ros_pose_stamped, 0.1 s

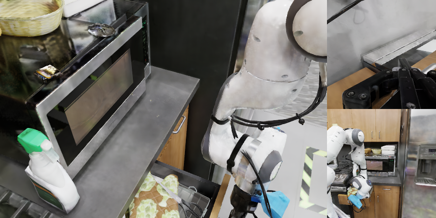R 269 118 -114, -21 54 -82, -13 81 57, 0. Camera 145 453 705, 56 -45 -70, -63 -78 0
pose: {position: {x: 0.2690, y: 0.1179, z: -0.1141}, orientation: {x: 0.094, y: -0.949, z: -0.290, w: 0.081}}
gripper: {position: 0.0000}

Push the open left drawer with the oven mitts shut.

pose: {position: {x: 0.3398, y: 0.1537, z: -0.1124}, orientation: {x: 0.100, y: -0.942, z: -0.320, w: 0.028}}
gripper: {position: 0.0004}
